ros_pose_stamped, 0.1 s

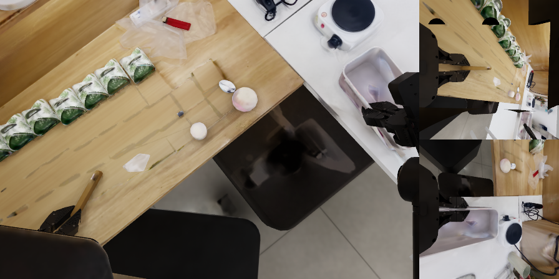R 447 -480 46, 42 27 -87, 63 -77 7, 5. L 118 206 23, 66 -25 -71, -35 -94 0, 14. Camera 173 -184 855, 20 9 -98, 12 -99 -7
right_pose: {position: {x: 0.4473, y: -0.4802, z: 0.0457}, orientation: {x: -0.906, y: -0.334, z: -0.254, w: 0.053}}
right_gripper: {position: 0.0049}
left_pose: {position: {x: 0.1185, y: 0.2065, z: 0.0227}, orientation: {x: 0.909, y: -0.165, z: 0.377, w: 0.070}}
left_gripper: {position: 0.0138}

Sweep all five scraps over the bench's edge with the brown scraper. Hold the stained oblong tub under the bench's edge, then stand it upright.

right_pose: {position: {x: 0.4475, y: -0.4794, z: 0.0449}, orientation: {x: -0.906, y: -0.334, z: -0.253, w: 0.054}}
right_gripper: {position: 0.0000}
left_pose: {position: {x: 0.1180, y: 0.2057, z: 0.0226}, orientation: {x: 0.909, y: -0.167, z: 0.376, w: 0.071}}
left_gripper: {position: 0.0000}
